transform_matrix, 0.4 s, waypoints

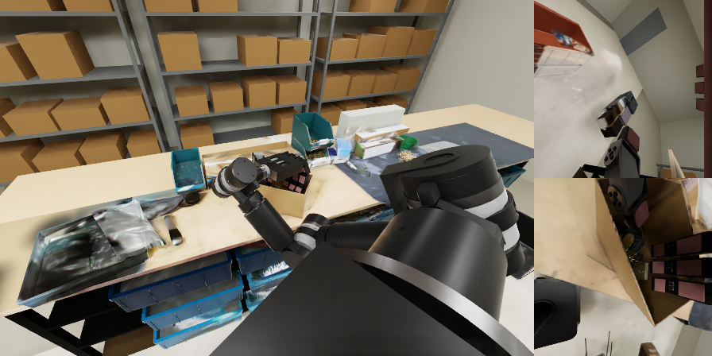R 535 -538 106, 72 -49 -50, -69 -61 -39, 61, tips -25 91 162, -24 154 180, -28 176 155, -25 195 128. L 405 480 60, 94 -1 -34, -12 -94 -32, 122, tips -34 -91 164, 70 -223 214, 65 -250 189, 62 -267 155. Base. Head -44 38. Camera 89 -40 655, 56 -55 -61, -70 -72 1
right matrix: 0.117 -0.687 0.718 0.535 -0.622 -0.614 -0.486 -0.538 0.774 -0.389 -0.499 0.106; gripper: 0.061; thumb: -0.025 0.091 0.162; index: -0.024 0.154 0.180; middle: -0.028 0.176 0.155; ring: -0.025 0.195 0.128
left matrix: 0.319 -0.125 0.940 0.405 -0.341 -0.940 -0.009 0.480 0.884 -0.318 -0.342 0.060; gripper: 0.122; thumb: -0.034 -0.091 0.164; index: 0.070 -0.223 0.214; middle: 0.065 -0.250 0.189; ring: 0.062 -0.267 0.155
base: 0.000 0.000 0.000
head: -0.767 0.663

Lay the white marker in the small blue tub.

right matrix: 0.126 -0.690 0.712 0.534 -0.622 -0.614 -0.486 -0.538 0.773 -0.382 -0.506 0.165; gripper: 0.060
